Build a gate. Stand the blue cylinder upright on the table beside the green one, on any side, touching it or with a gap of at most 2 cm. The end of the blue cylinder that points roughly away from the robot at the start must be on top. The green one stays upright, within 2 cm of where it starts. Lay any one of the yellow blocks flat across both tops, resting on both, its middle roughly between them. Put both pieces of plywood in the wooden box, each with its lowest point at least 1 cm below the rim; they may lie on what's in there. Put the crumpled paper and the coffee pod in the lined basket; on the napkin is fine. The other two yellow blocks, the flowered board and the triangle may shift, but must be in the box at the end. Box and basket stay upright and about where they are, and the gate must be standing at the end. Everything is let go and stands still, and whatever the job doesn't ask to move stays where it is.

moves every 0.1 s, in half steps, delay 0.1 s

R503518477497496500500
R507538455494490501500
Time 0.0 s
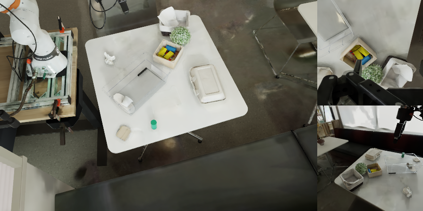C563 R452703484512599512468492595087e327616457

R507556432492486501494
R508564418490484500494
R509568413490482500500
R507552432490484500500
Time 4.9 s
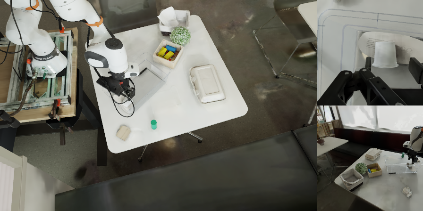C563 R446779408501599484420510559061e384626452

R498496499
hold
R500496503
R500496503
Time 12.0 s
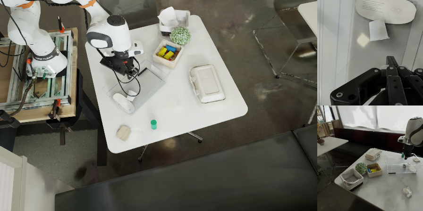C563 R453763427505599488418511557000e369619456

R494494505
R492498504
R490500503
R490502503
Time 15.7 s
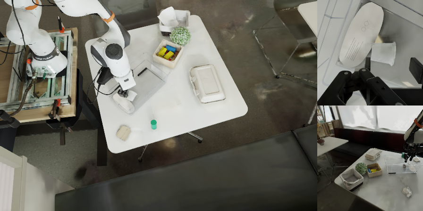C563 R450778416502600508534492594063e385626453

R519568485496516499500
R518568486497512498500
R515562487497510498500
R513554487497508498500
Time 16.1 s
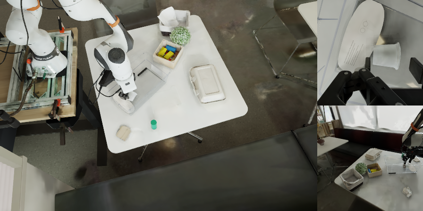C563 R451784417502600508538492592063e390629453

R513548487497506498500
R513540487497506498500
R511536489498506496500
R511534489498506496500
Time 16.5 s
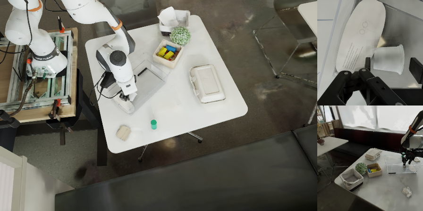C563 R451787417501600508539492592063e393631452

R505530494498504496500
R502528497497504498500
R502524497497504498500
R502522494497506498500
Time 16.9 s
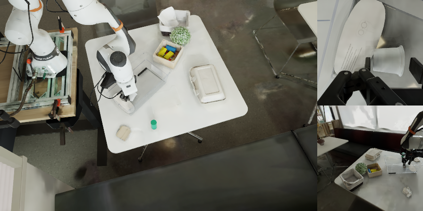C563 R451788417502600508539492592063e394632452

R502522494497506498500
R502522491497506498500
R502522491497506498500
R502522491497506498500
R501520493
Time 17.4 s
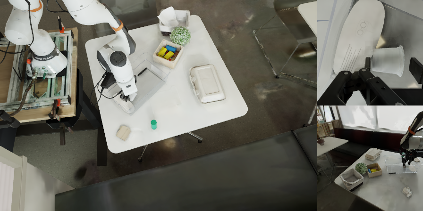C563 R451789417502600507540492591063e394633452

R499514494
R501508496
R504500498
R506496499
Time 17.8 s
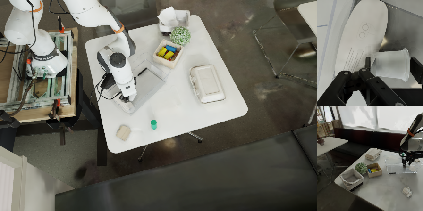C563 R451792416502600506541493591063e396634451

R506496499
R504496501
hold
hold
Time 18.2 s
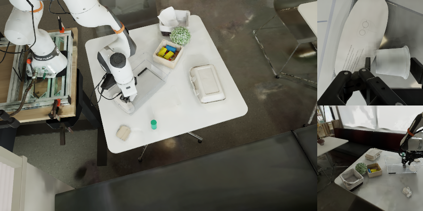C563 R452791416503600506541493591063e396634451

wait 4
R496502505
R495504506
R492506507
R492508507
R492508504500500500460
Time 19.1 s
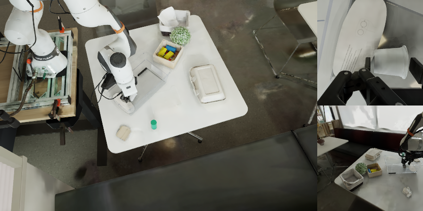C563 R452791417503600507541493591063e396634451

R492506501500500500460
R491506498500500500460
R491504498499500502460
R491504498499500502460
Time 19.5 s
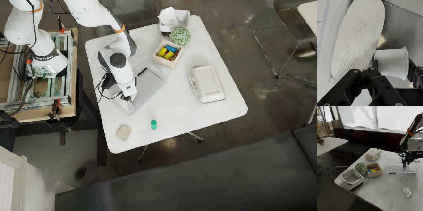C563 R452792417503600507541492591044e396634451

R491504498499500502460
R491504498499500502460
R491504498
R491504498
R491504498
R493504499
R493504499
R493504499
R493504499
R493504499
R493504499
R493504499
R493504499
R493504499
R493504499
R493504499
R493504499
R493504499
R493504499
R488474503
R482444507
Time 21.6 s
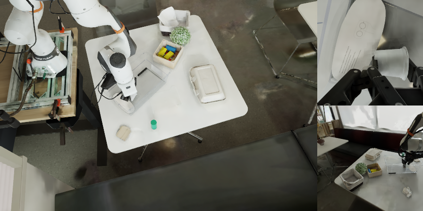C563 R451792417503600507541492591044e395633451

R483408512
R493374522
R516358561501504498490
R533354591504506498490
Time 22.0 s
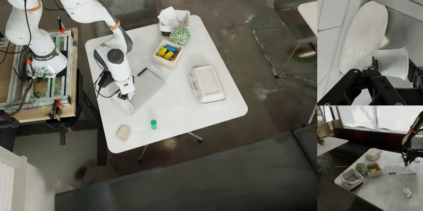C563 R450782416502600504539496592044e388628454

R528390585504506498490
R528418585503506500490
R528438578502508501490
R533446578500508503490
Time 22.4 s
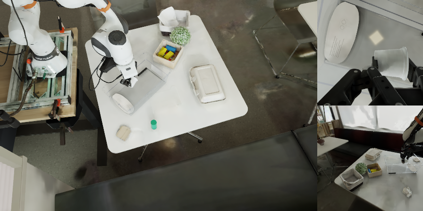C563 R455769429504600505540494591044e378622457

R529454563500506503490
R537454567500506503490
R545452570502506501490
R553450579500506503490
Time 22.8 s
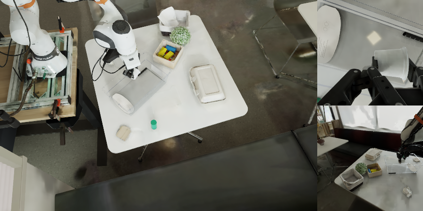C563 R458766438503600504542495591044e376621460

R546456568
R547456570
R549458574500506503490
R554456580500506503490
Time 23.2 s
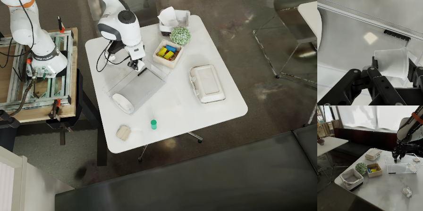C563 R464763448504600505543494590044e375621462

R547460567499506504490
R547462570498504503490
R549464571498504503490
R556464578496506505490
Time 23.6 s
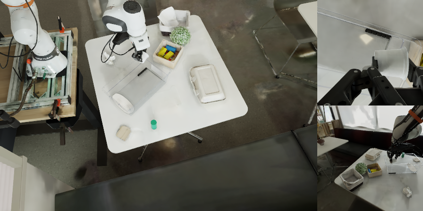C563 R469759459504600506543493590044e376621464

R548468565496506505490
R551468568496506505490
R553468569496506505490
R558466578496506505490
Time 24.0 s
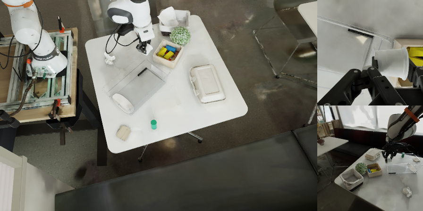C563 R475756469504600506545493589044e377622467

R551470565496504505490
R551470568495504504490
R552470570495506504490
R557468580495506504490
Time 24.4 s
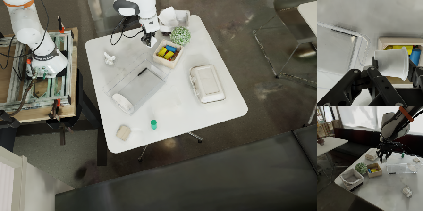C563 R481754479504600506545493589044e380623470

R550470566495506504490
R552472570494506505490
R553472572494506505490
R559470581494506505490
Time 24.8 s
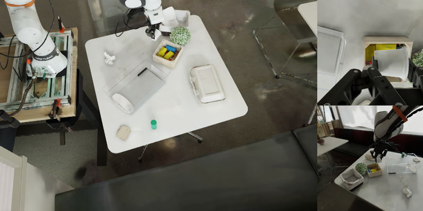C563 R486751489503600505546494589044e383625474

R551474568495506504490
R553476569495506504490
R553480572495506504490
R558478582495506504490
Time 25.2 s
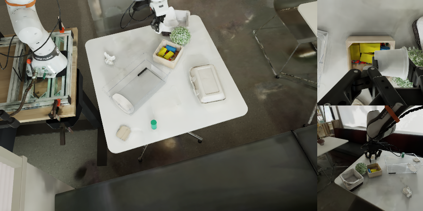C563 R492750500503600505547494588044e387628477

R552480570493506502490
R554484574493506502490
R554486577492506504490
R559488584492508504490
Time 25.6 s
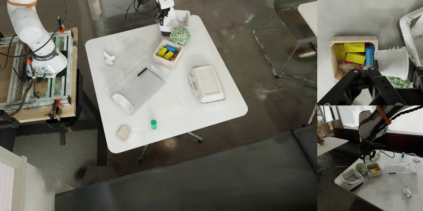C563 R497749510502600505548495588044e391632482

R552488570493506502490
R553496572493506502490
R555502573493508502490
R559506581492508504490
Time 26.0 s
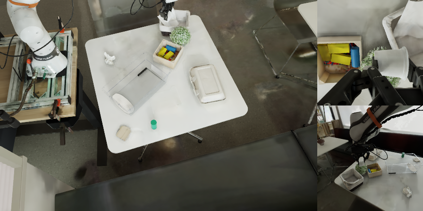C563 R503751520502600504549496587044e396638487

R552504570493508502490
R552516570493506502490
R551526568493506502490
R553536572493508502490
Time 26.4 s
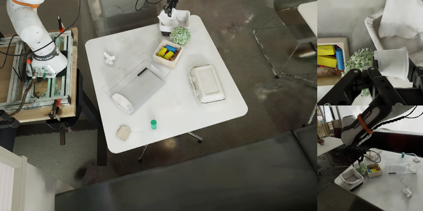C563 R509755529501600503550497587044e402647491

R547528564494508501490
R544540557494506501490
R541550552496506502490
R540560549496506502490
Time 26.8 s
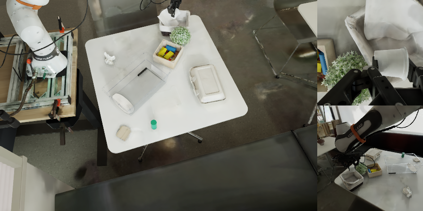C563 R514763537501600502551498586043e407657495

R534546541496508502490
R531548534496508502490
R526542528497508500490
R523538526499506502490
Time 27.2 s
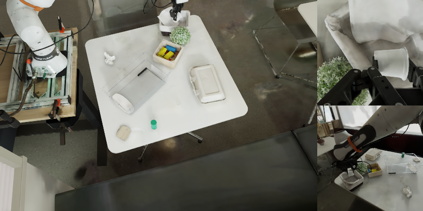C563 R517774540501600500552499585043e411667498

R520520520499506502490
R520514520
R519510517
R517508518
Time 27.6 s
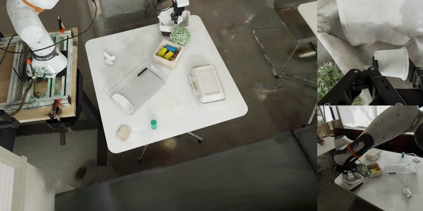C563 R518781541501600499552500585043e413673499

R515504517
R514500518
R513498520
R511496519
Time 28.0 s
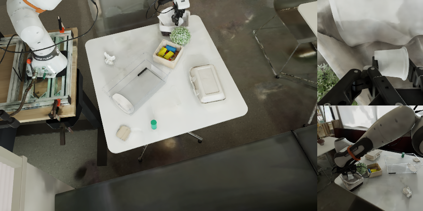C563 R519784541501600499552500585043e414677499

R509494517
R508494516502506501490
R505488516500506503490
R502484514502506501490
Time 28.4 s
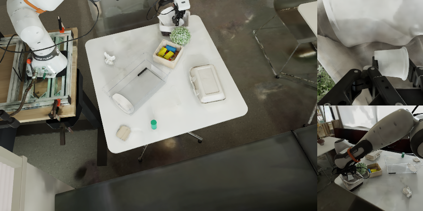C563 R520787541501600499552500585043e415679499

R502482514
R502480514
R502480514
R502480514
R502480514
R502480514
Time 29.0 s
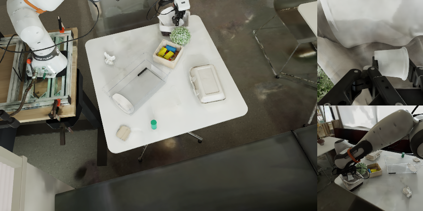C563 R520786542501600500553500585043e415679499

R500484510
R499490504
R498496499
R497500498
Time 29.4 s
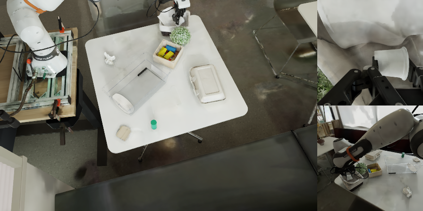C563 R520784543501600500554500584043e415679499

hold
hold
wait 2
R498502499499500502514
R498502499499500502513
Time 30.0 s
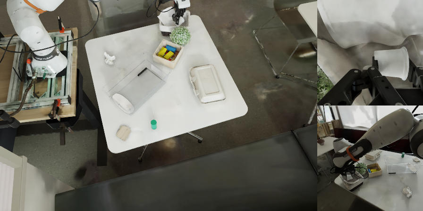C563 R520784543500600500554500584043e415679499

R500500500500500500513
R503500500500500500507
hold
hold
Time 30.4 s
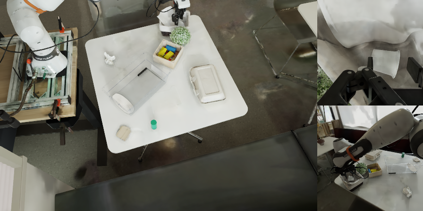C563 R520784543500600500554500584056e415679499

hold
hold
hold
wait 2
R496474499
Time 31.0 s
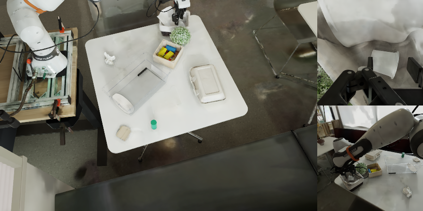C563 R520784543500600500554500584056e415679499

R491446498
R486420495500502500500
R481400493500504500500
R472410484502508501500
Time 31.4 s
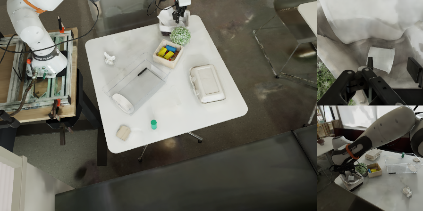C563 R521777544501600501555499584056e414676499

R466430476500512503500
R449458465502518504505
R435476457504524505505
R416490448505528504508
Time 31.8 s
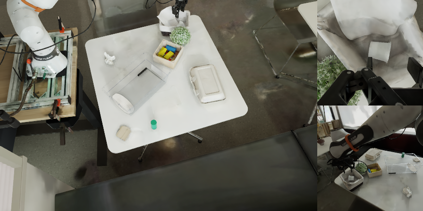C563 R519769542499600502560499580061e412667497

R405496439507530501500
R396498435507530501500
R387498430506528499500
R383496429506528499500
